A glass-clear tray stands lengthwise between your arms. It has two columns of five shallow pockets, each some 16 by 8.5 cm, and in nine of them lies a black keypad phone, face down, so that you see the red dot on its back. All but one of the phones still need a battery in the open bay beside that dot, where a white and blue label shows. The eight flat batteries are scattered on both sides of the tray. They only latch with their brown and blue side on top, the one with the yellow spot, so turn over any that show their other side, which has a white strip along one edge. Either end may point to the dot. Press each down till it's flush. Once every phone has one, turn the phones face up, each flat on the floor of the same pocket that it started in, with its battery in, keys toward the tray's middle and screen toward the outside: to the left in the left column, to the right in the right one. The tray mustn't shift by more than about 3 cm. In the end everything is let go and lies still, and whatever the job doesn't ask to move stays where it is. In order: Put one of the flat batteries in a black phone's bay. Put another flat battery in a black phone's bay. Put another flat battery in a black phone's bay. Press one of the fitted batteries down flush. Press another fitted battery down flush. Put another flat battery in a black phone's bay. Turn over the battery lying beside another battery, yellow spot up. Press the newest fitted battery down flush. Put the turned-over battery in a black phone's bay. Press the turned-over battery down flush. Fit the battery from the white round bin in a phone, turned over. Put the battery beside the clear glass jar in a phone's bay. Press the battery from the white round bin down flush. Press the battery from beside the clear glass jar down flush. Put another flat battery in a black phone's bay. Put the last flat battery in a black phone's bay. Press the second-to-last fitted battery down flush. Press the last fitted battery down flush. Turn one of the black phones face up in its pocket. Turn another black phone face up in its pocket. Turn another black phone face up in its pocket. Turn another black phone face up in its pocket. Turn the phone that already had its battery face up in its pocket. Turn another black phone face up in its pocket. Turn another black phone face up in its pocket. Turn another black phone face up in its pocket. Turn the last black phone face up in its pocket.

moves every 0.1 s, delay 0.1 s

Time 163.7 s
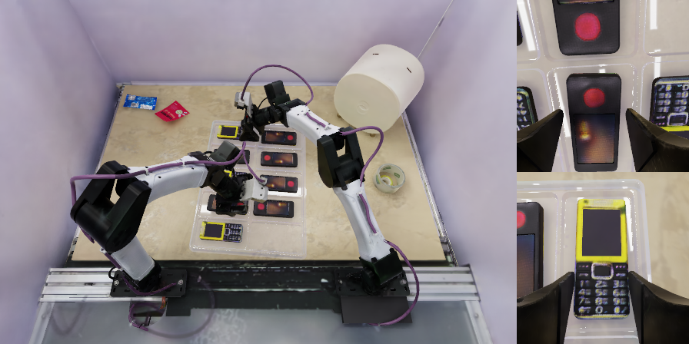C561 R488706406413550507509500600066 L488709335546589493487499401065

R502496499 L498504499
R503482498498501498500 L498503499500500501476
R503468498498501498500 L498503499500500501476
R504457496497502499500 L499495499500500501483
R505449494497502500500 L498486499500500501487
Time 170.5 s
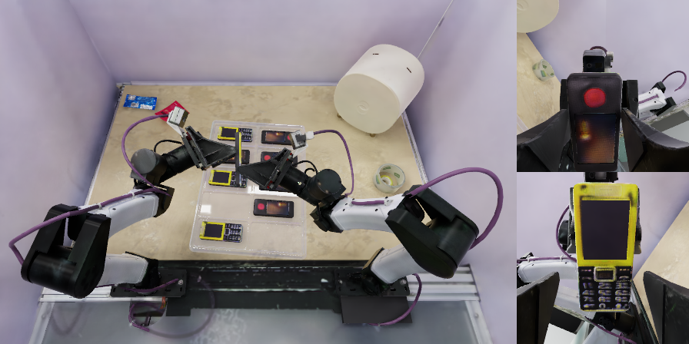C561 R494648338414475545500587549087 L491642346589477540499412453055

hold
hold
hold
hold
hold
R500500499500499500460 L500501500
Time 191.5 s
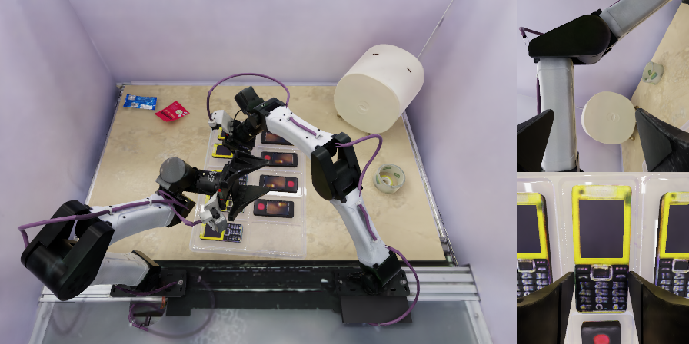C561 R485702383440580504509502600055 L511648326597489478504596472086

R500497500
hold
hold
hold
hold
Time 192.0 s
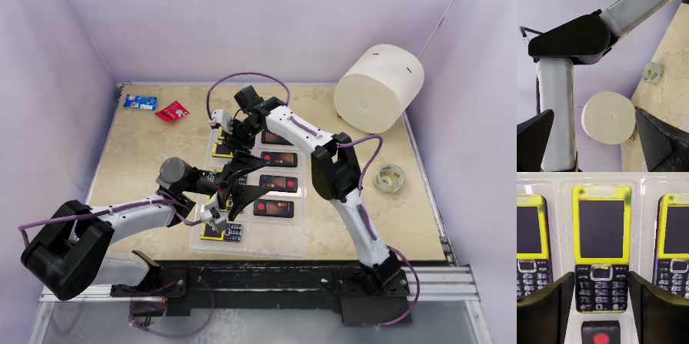C561 R485702383440580504509502600055 L511648326597489478504596472086

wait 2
R501503500
R501507500501499500490
R501511500
R501516499
R501518500
R500518501
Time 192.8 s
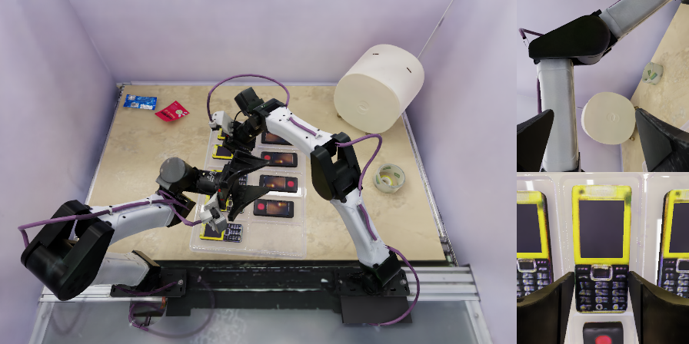C561 R485705382441581503509504599055 L511648326597489478504596472086

R499515503
R498514503502499502490
R499511502
R499510501
R499508501
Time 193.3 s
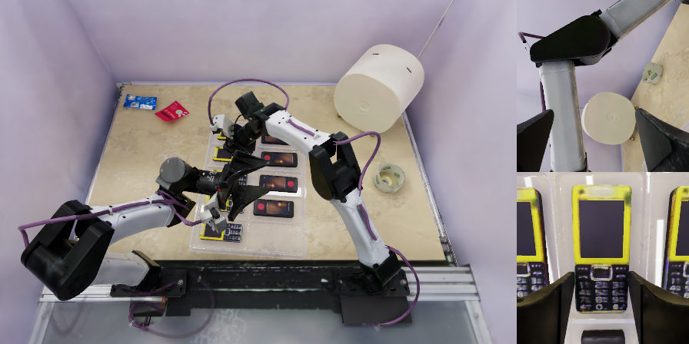C561 R485707382441580503509503600055 L511648326597489478504596472086

R499507501
R500507501
R500507501
R500506500
R500504501
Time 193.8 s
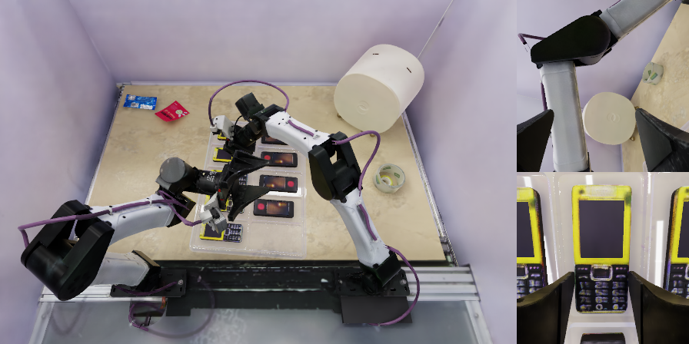C561 R485708383440580503509503600055 L511648326597489478504596472086

R500503501501499500514
R501504500500499500511
R501495500500499499510
R502488499
R503474499
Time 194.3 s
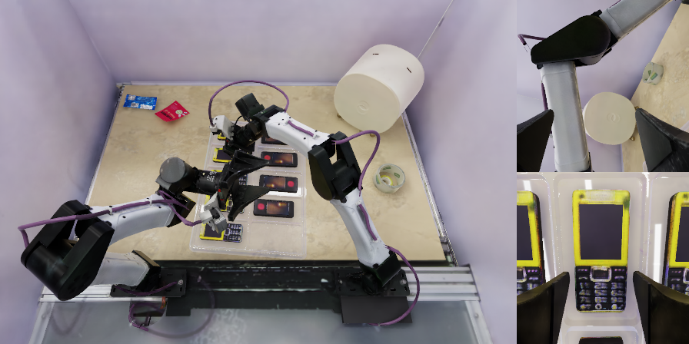C561 R484708383439579504508502600066 L511648326597489478504596472086

R503460499
R508457495
R514461490498500496500
R529476478497501494500
R540478472499501494500
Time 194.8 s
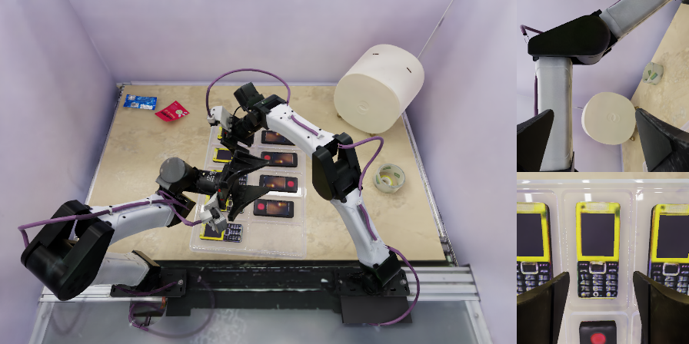C561 R485699383439579503508502600066 L511648326597489478504596472086

R555478465502501493500
R559477468507501494500
R562483470509501494500
R563492471510501493500
R559502475509501493500
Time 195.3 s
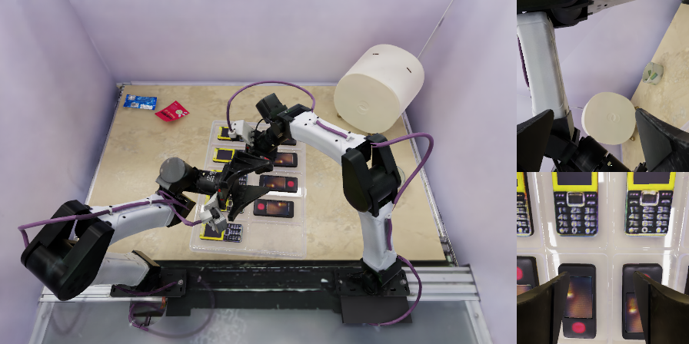C561 R507696364445584501509505600066 L511648326597489478504596472086

R554507479509501493500
R540510488508501494500
R529511494508501495500
R516510502507500496500
R510510505506501496500
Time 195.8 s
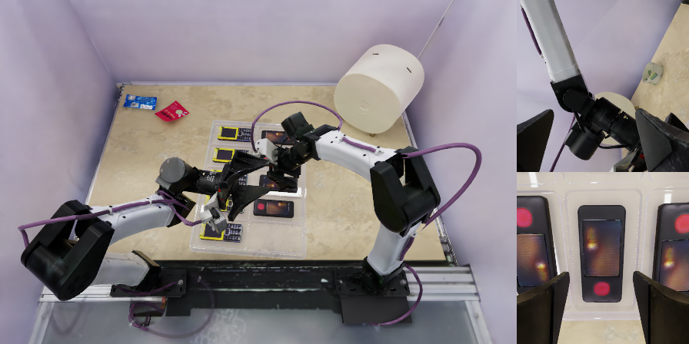C561 R521702356449586504509501600066 L511648326597489478504596472086

R507505507505501497500
R506504506504501497500
R507503504503501496500
R508503502502501496500
R509502501501501495500
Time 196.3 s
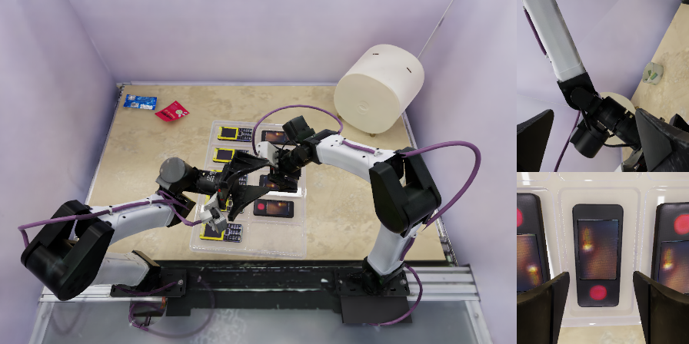C561 R521703357448585507508497600066 L511648326597489478504596472086

R509503501501502495500
R509502501501502495500
R509502500501502495500
R508502500500501496500
R506501499500501497500
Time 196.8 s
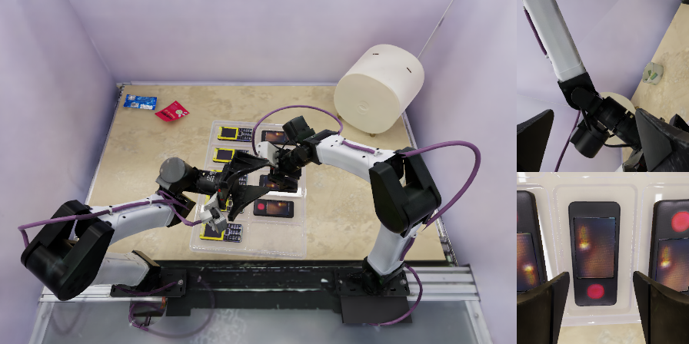C561 R522703358450586508509496599066 L511648326597489478504596472086

R504500498
R503500498
R502500497
R501499497
R500499498
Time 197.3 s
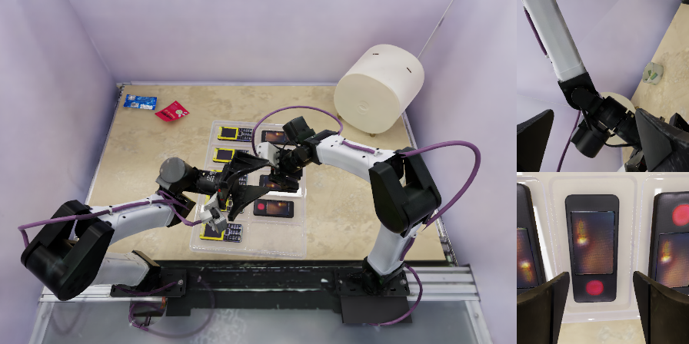C561 R523704357452587508510496599066 L511648326597489478504596472086

hold
R499498500
R499498500
R499498500
R499498500
hold
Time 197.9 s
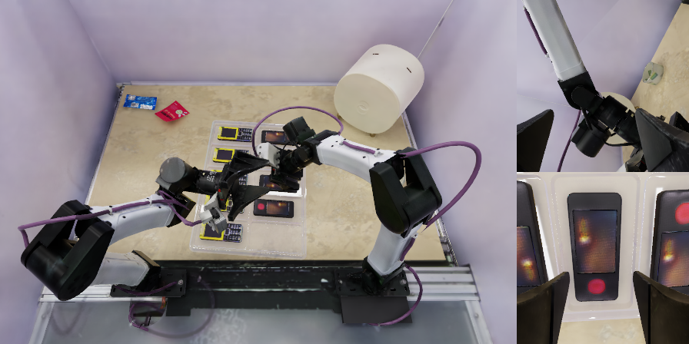C561 R523704357452587508510496599066 L511648326597489478504596473086

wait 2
R500505500498500499500
R502509500496500499500
R502509500497500499500
R501508500497500499500
R499508500
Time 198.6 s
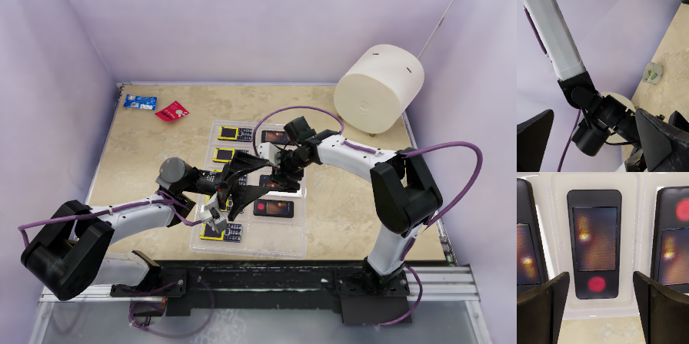C561 R524704357452587508510496599066 L511648326597489478504596473086

R498508500
R498508500
R498508500
R499512499497500499500
R499514499496500498500
R499511499497500499500
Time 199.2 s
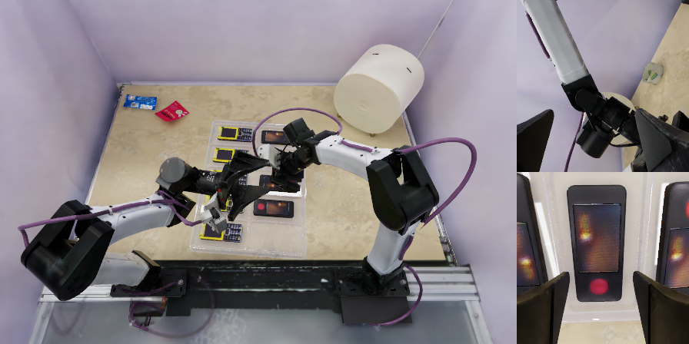C561 R524707356454589505510500599066 L511648326597489478504596473086

R499508500
R498503500
R498501501
R498500501
R498501501
R498500501
R498500501
R498500501
R498500501
R498501501500500500476
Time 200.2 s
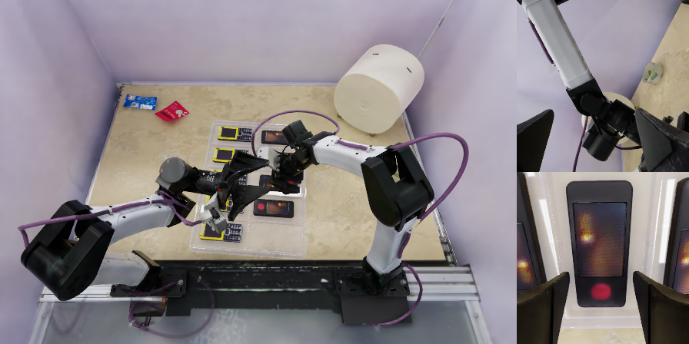C561 R525709356455589503510501599066 L511648326597489478504596473086

R498502500499500500476
R499493500499500500482
R499485500499500500488
R499471500499500500488
R499457500500500500488
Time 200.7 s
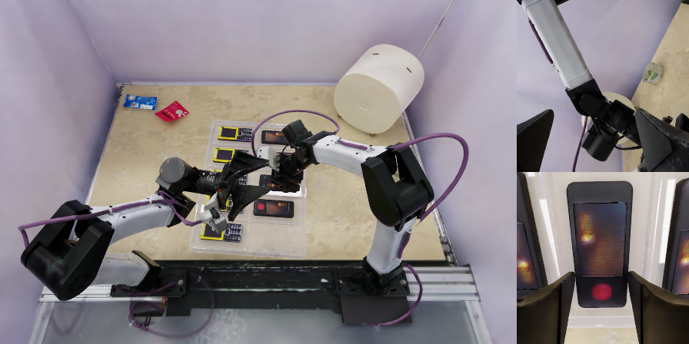C561 R525708356455589503510502599055 L511648326597489478504596473086

R499447497497502502490
R500441493495505504490
R500441484486511510490
R501444475478518515490
R501444466469525520490
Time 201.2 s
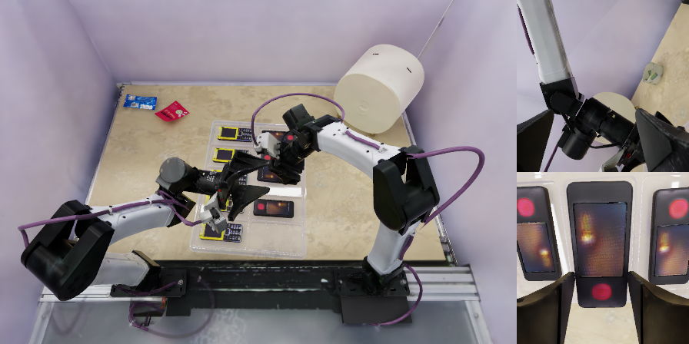C561 R524693356450586499516510598055 L511648326597489478504596473086

R500441460462529523490
R495435457459531526490
R492432456458532528490
R491432455457533530490
R491436453455532530490
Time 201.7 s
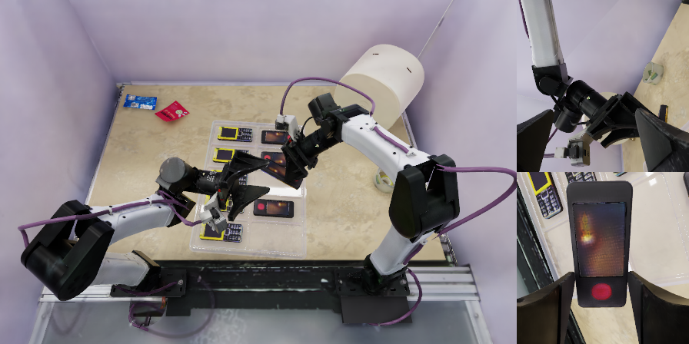C561 R525676346426567491541556572055 L511648326597489478504596473086

R491439457456531530490
R490440465458530530490
R490443471463528529490
R491445476466526527490
R492448481470523526490
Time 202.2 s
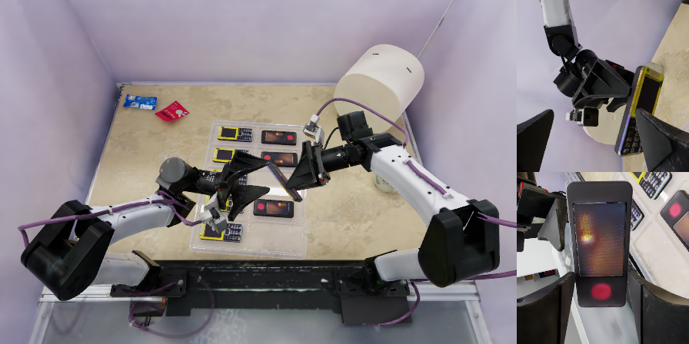C561 R524663330408539500538591519055 L511648326597489478504596473086

R493450484471522525490
R495453487474520523490
R496455489475519521490
R496461494482515517490
R497469499486513513490
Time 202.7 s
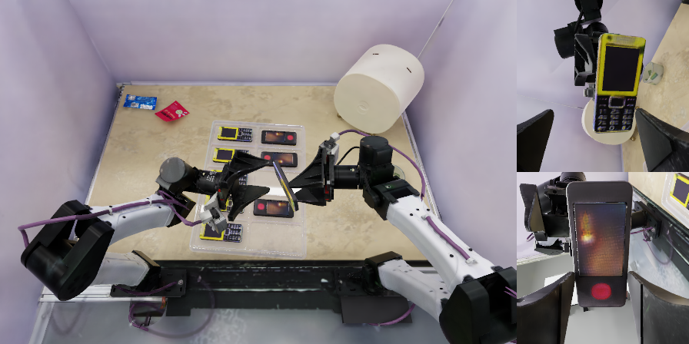C561 R524650322403517515513597479055 L511648326597489478504596473086

R497479503491509508490
R498487505495507505490
R498492505499505503490
R498494504501504502490
R498495503502503501490
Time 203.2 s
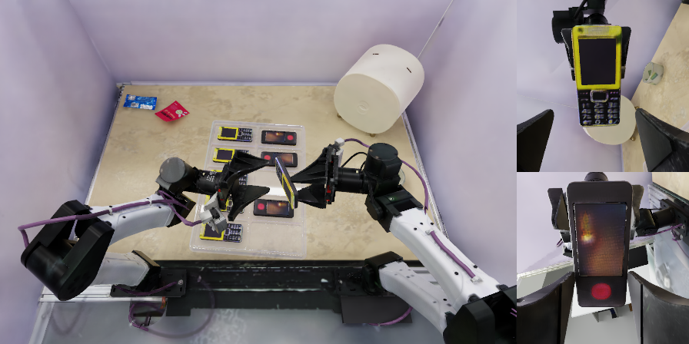C561 R523647323403514519508595471055 L511648326597489478504596473086

R498495502503503501490
R499496502503502501490
R500497501503502501490
R500498501
hold
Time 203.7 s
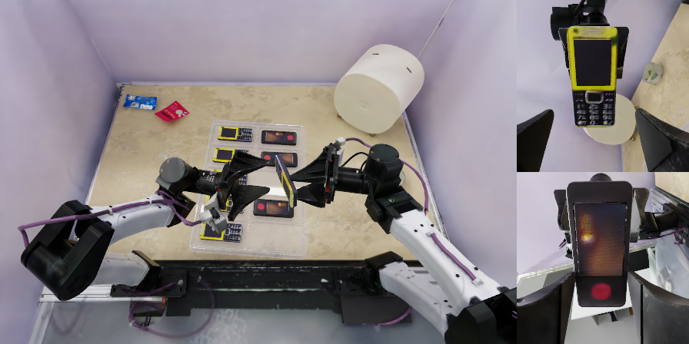C561 R523646323403512522506596473055 L511648326597489478504596473086

hold
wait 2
L504500502501501499500
L509499504502502499500
L514499505502502499500
L518502506
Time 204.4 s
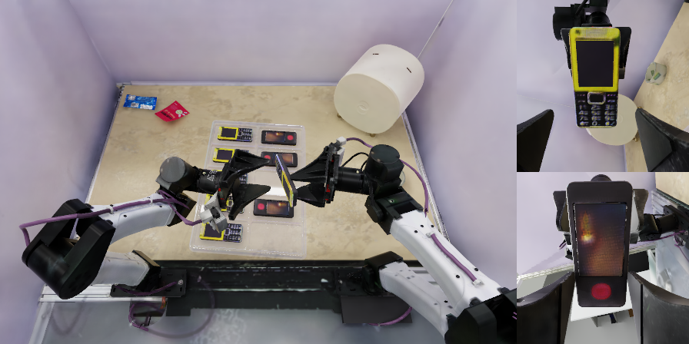C561 R523646324403512522506596474055 L512646327597488477505597474086

L519503504
L518504506
L515505507
L512507508498499501500
L509509508497498502500
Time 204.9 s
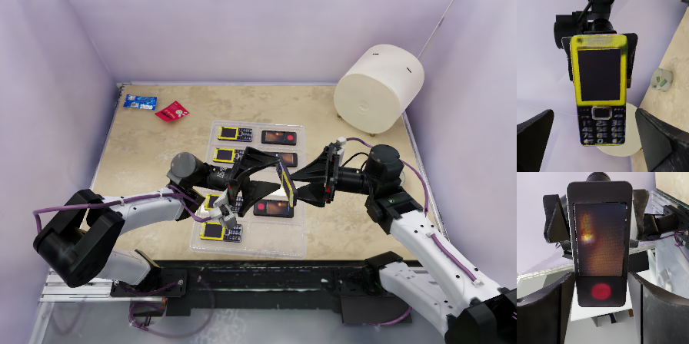C561 R523646323403512522506596474055 L517645327596488473506597477086

L507509508497498502500
L506508506497498501500
L505507505497499501500
L505508505497499502500
L504506505497499501500
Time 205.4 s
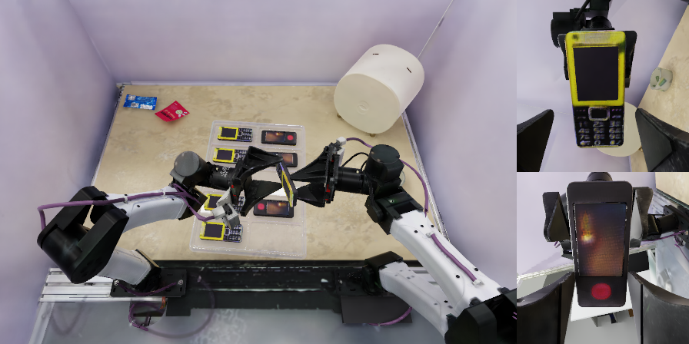C561 R523646323403512522506596474055 L518646327596488474505597476086

L503505504
L503506504
L502504502
hold
hold
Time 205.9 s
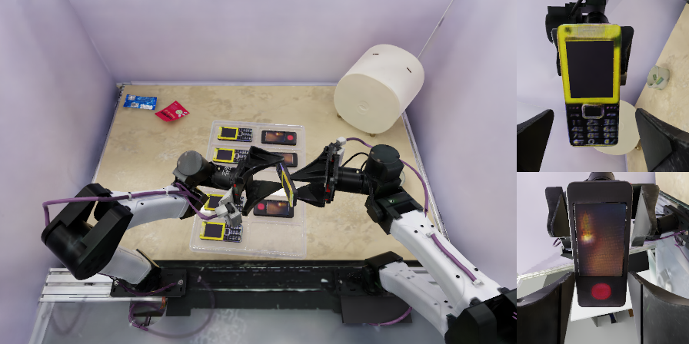C561 R523646323403512522506596474055 L519647329596489475505597475086

hold
hold
R500501500 L500500500500500500460
R500502500 L500501500501500500460
R500503500 L499502500501500500466
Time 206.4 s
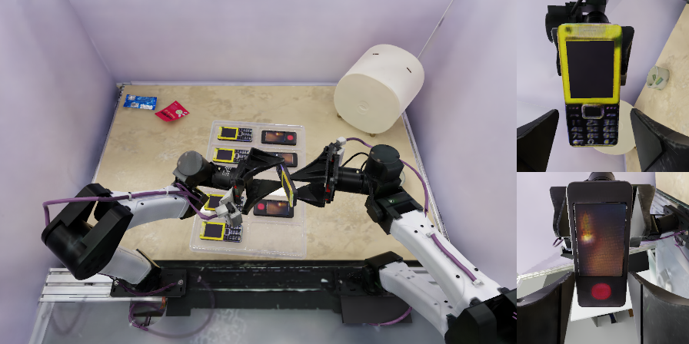C561 R523646323403512522506596473055 L519647329596488475505596474055

R500503500 L500503499500500500487
R500504500 L500504499500500500487
R500505500 L500505499501500500487
R500505500500500500528 L499505499
R500505500500500500528 L499506499
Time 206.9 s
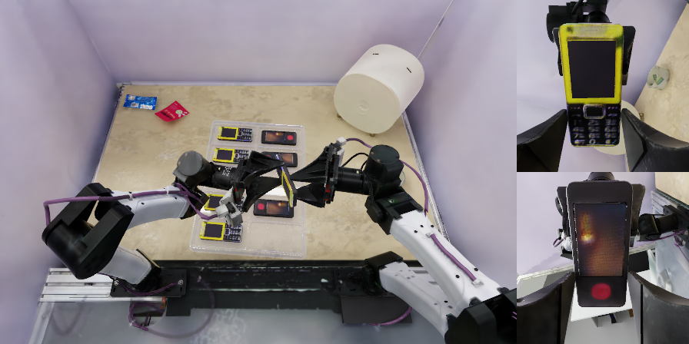C561 R523646323403512522506596473058 L519648329596488475505596474055

R504505501500500500524 L496505498
R509504503 L492503497
R517504505 L486502495
R524504507 L480503492
R524507510502498498500 L478503492500500501490
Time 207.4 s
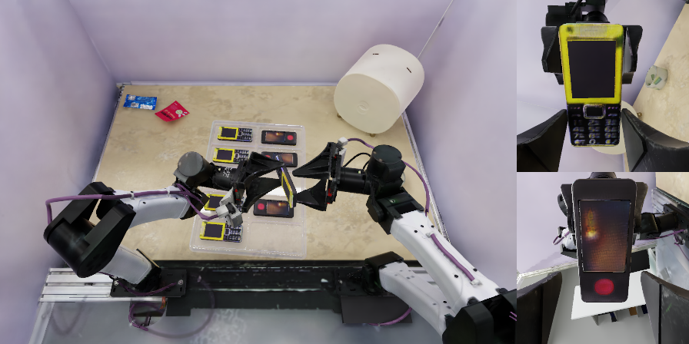C561 R526646325403511523505596474082 L518650329596489476504596472055

R521508511504495497500 L478500493500499502490
R511511518510490494500 L485503498496497506490
R505513524516487491500 L492513502491494512490
R501519531522484489500 L497528511483489520490
R500524534527483487500 L501538521478484526490
